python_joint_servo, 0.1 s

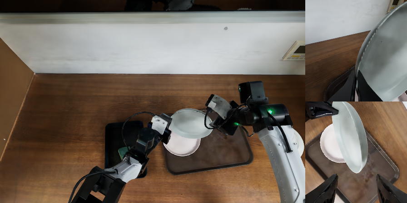R joints 6 96 99 -71 -18 -47, 372 -155 255, 33 34 -88, 84 -54 11, 53. L joints -27 101 40 47 10 -3, 409 10 149, 78 -58 -24, -57 -81 11, 4. Camera 75 59 933, 48 3 -88, 2 -100 -2
right.servo_j([0.107, 1.672, 1.728, -1.239, -0.306, -0.828])
right.gripper.move(0.053)
left.servo_j([-0.475, 1.758, 0.694, 0.825, 0.170, -0.045])
left.gripper.move(0.004)

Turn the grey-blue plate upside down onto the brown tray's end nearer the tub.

right.servo_j([0.129, 1.688, 1.772, -1.268, -0.371, -0.814])
right.gripper.move(0.052)
left.servo_j([-0.459, 1.712, 0.649, 0.844, 0.190, -0.015])
left.gripper.move(0.000)
